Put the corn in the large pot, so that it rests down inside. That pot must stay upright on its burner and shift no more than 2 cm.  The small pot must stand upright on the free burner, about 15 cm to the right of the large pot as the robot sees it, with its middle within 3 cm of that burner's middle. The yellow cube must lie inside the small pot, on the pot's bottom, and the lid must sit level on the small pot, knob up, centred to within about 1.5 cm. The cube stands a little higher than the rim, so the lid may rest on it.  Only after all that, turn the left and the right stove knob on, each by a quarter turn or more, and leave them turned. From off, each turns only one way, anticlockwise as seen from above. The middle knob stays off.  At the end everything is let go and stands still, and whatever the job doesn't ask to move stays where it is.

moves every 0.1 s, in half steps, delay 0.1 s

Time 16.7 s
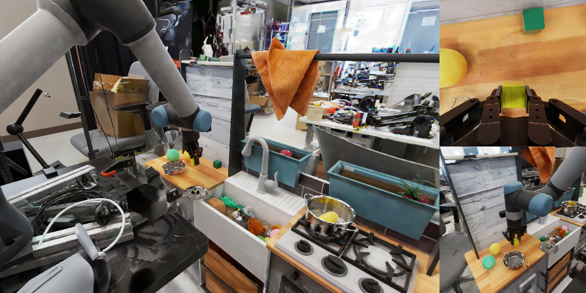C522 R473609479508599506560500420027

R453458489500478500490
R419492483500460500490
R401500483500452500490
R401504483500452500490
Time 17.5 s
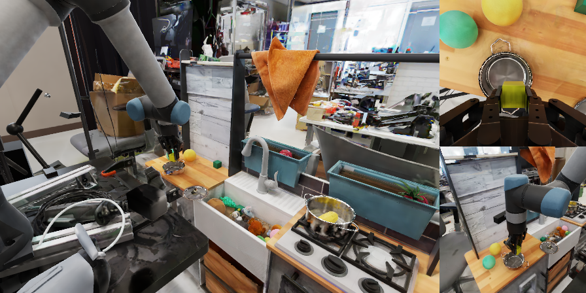C522 R449606474505599509588500452027

R484496499501492502490
R496496502
R496496502
R498496501
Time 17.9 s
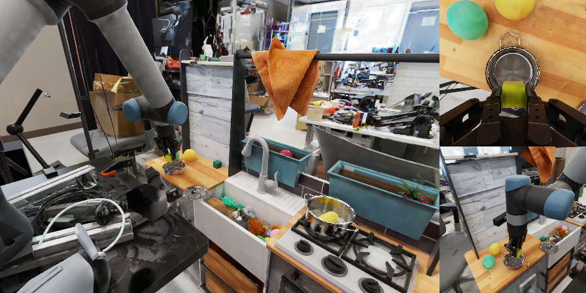C522 R447606473504599509589501455027

R498496501
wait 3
R506522513
R512546525
R515562526
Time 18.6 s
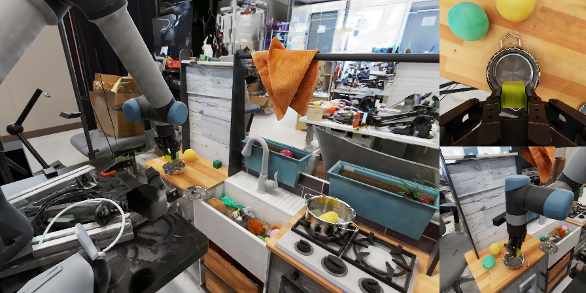C522 R448608476504599510589501455027

R510560520
R504550509
R503544505
R500534500
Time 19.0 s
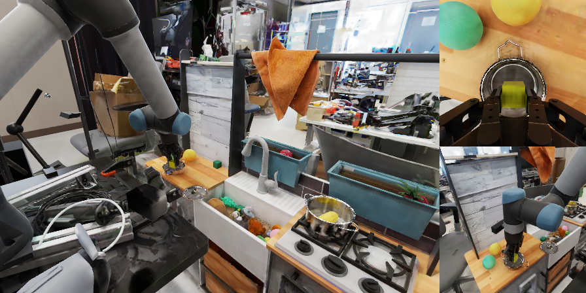C522 R450617478504599510589501455027

R501530502
R500520500500500500514
R500512500500500500512
R500506500500500500512
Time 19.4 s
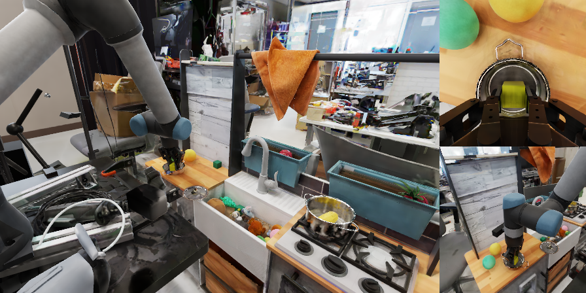C522 R450620478504599510589501455033

R500506500498500501506
R500506500
R499504498
hold
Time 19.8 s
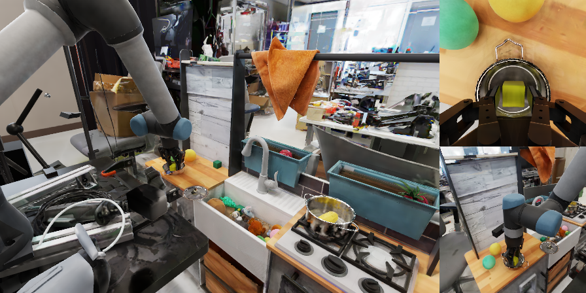C522 R450621478504599509589501455039

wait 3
R500476500
R500452500
R493434503498500496483
R483436506499500494483
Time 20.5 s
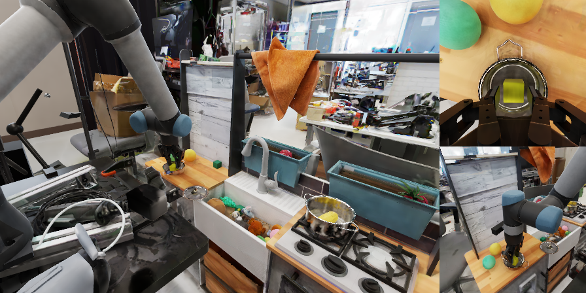C522 R449615478504600509589501455038

R462460514497500488484
R449482518493500486500
R447498519493500486500
R454500515494500487500
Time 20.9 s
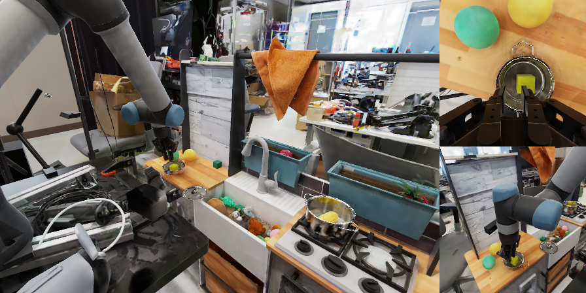C522 R442610481512599505589492455022

R475500508497500495500
R488500503
hold
hold
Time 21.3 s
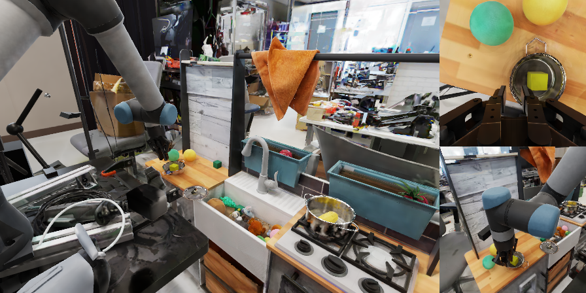C522 R438610482514599504589489455022

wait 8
R506518508
R510536517
R508548516
R503546507
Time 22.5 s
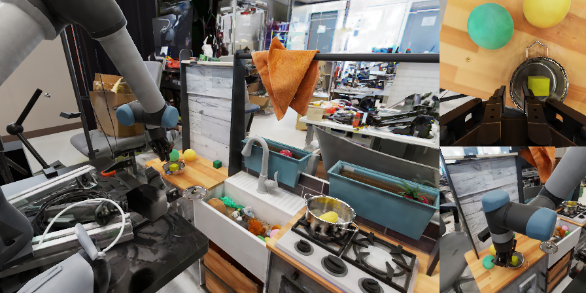C522 R440615484514599504589489455022

R500538500
R500534500
R500520500
R500512500
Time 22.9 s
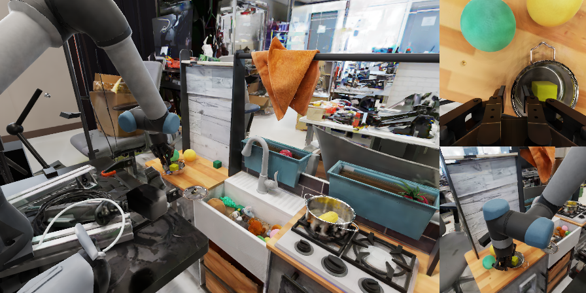C522 R440620484514599504589489455022

R499506498
R499506498
R499504498
hold
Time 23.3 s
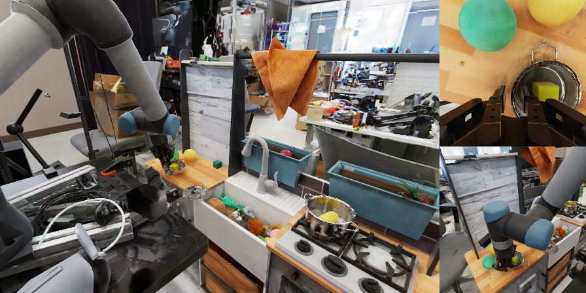C522 R440620484514599504589489455022

hold
hold
R500502500500500500478
R500500500500500500478
R500500500500500500479
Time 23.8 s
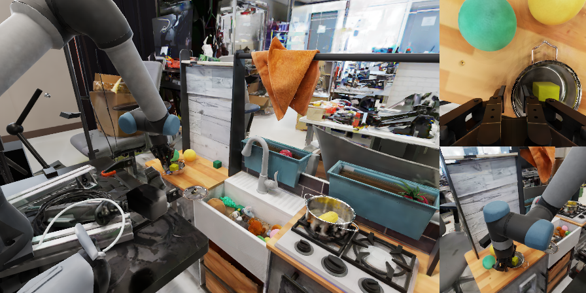C522 R440621484514599504589489455008

R500498500500500500492
R500494500500500500491
R500490500500500500492
R500462500
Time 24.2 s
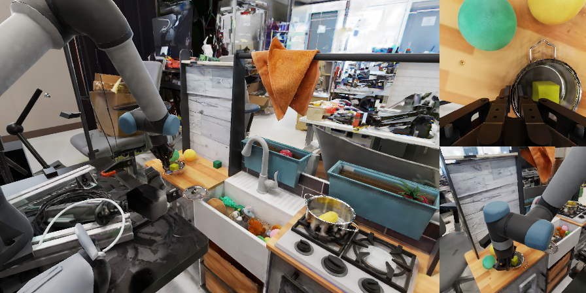C522 R440620484514599504589489455009

R500436500
R505408497
R510400493
R536418469502496499492
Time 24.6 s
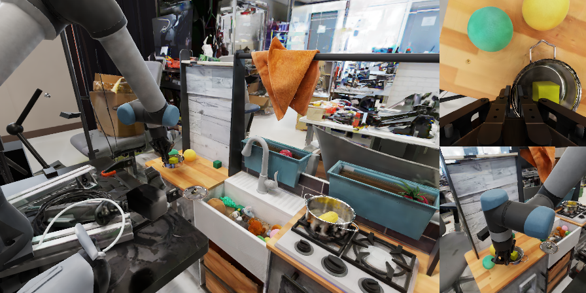C522 R440608483514599504589489455009

R561440446502492499492
R591464417500488500492
R605468405500488500492
R614476395500486500492
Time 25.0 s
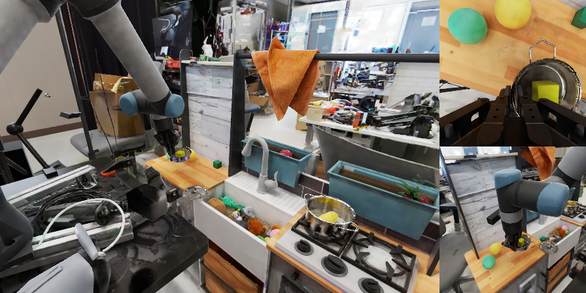C522 R454600471514599504591489461008

R613476393502486499492
R609478390502484499492
R611478389502484499492
R610480387502482499492
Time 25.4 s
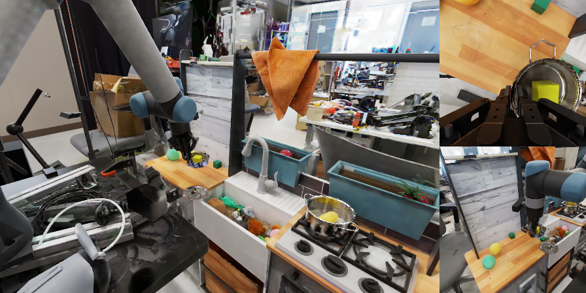C522 R474597451513599506595489469008

R608480388502484499492
R608480388502484499492
R609480390500486500492
R610482392500484500492
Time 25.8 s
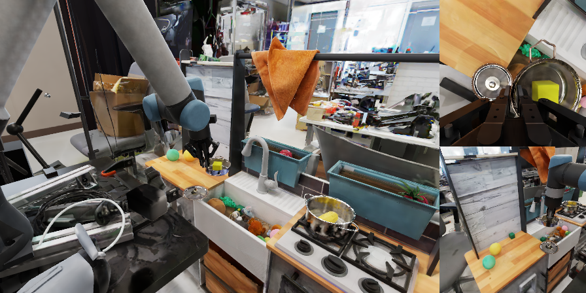C522 R494594430512599508597489479008

R612484391500484500492
R615486392502484499492
R615488394501486497492
R620486398501486497492
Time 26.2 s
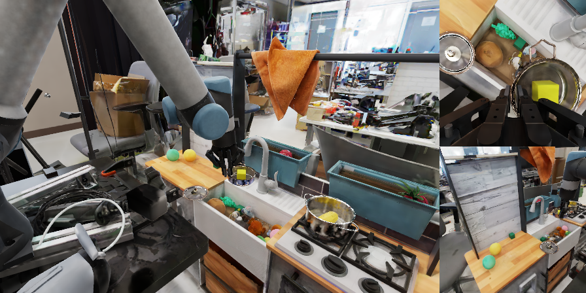C522 R514592411512599509599489488008

R622488402499484498492
R624492403500484500492
R624494403500484500492
R625496405500484500492
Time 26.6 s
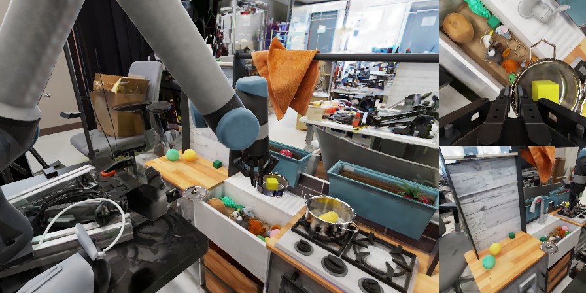C522 R536591393511599510599489498008

R626496406500484500492
R626498406500482500492
R625498405500480500492
R623500401500482500492
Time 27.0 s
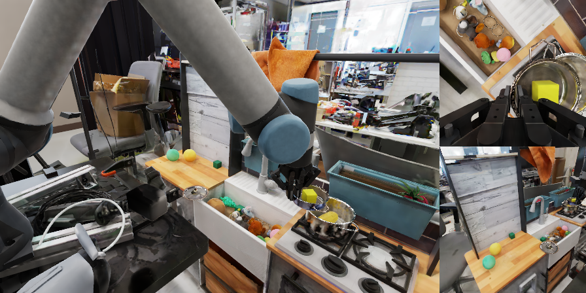C522 R558590376510599511599489509008

R622500402500486500492
R614502405500490500492
R608502411500490500492
R588502425500490500492
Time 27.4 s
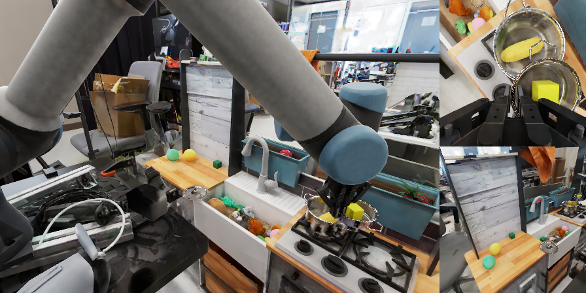C522 R579591359509599512598489517008

R573502439503492501492
R550502456502494499492
R541502465500496500492
R522500481
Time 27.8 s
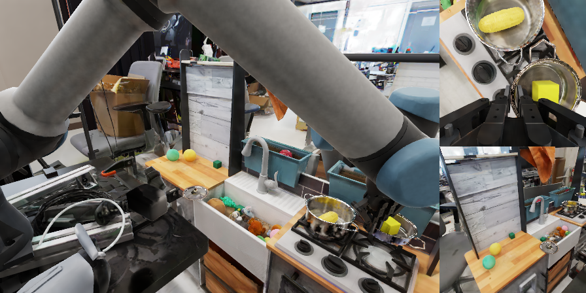C522 R590591349509599513597489521008

R512500492
hold
hold
R511520508
R521542516
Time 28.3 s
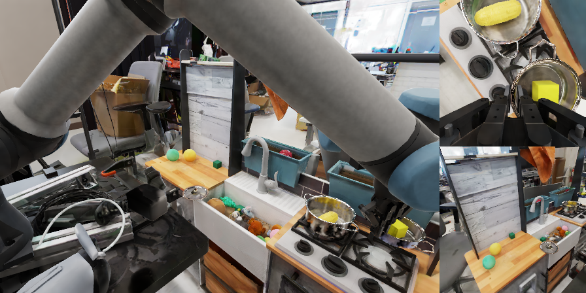C522 R591591348509599512597489522008

R525564519
R519570517
R511564510
R505556506
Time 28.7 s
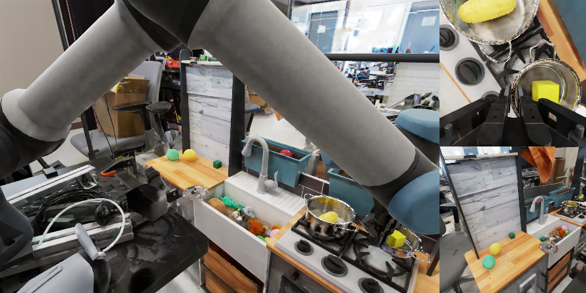C522 R595603351508599512597489522008

R502542504
R501534502
R502524504
R501522502
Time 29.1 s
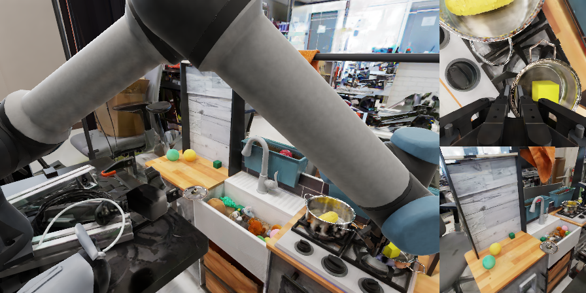C522 R595610351508599512597489522008

R501512502500498500514
R501504502500498500514
R501498502500500500514
R501500502500500500505
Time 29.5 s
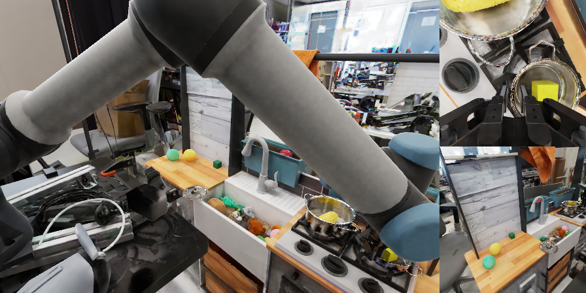C522 R595611351508599512597489522022

hold
hold
hold
hold
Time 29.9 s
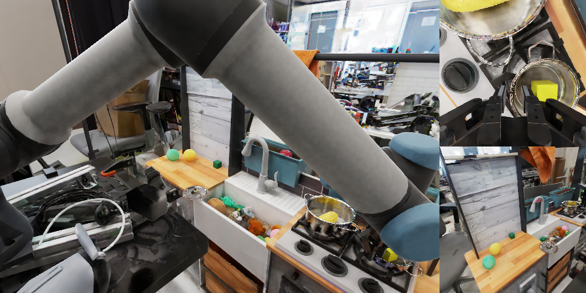C522 R595611351508599512597489522022

R499472503
R499442503
R495414504500500500508
R492408506500500500508
R460430528500514500508
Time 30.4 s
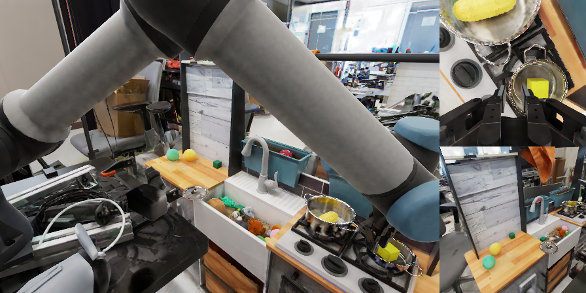C522 R595600352508599512597490522030

R430456549501528502500
R393480573499540503500
R380486582500542504500
R368492590498548505500
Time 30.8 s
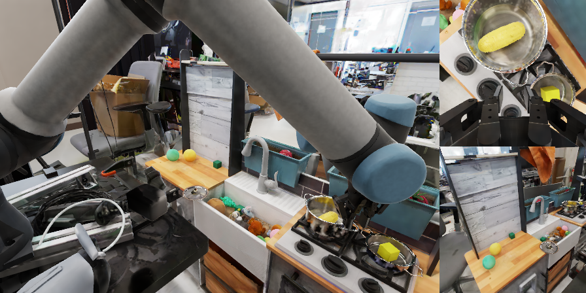C522 R579595363508599510600492502030

R371492591498552505500
R371494591497554504500
R371496591499552503500
R368498590500550504500
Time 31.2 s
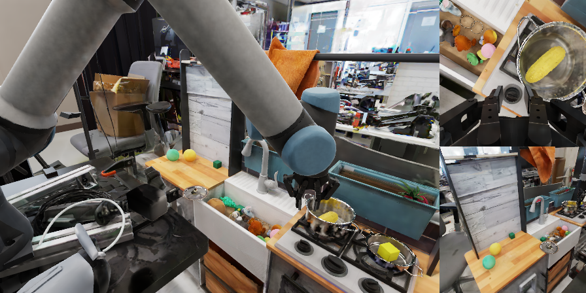C522 R555595379508599507595495470030

R368500590500548504500
R368502590498548505500
R370506589497550504500
R370508589498550505500
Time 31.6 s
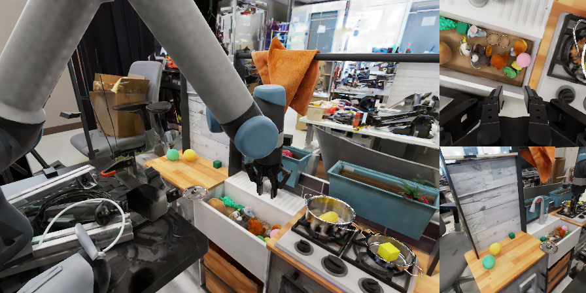C522 R531596395506600504582497443030

R370512589500550504500
R368512590500548504500
R368514590499548503500
R368514590499550503500
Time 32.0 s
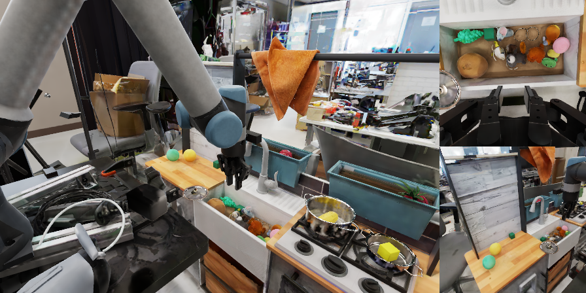C522 R507599411504600502561499420030

R370516589500552504500
R376518584500548504500
R384520578498542505500
R409524559498534505500
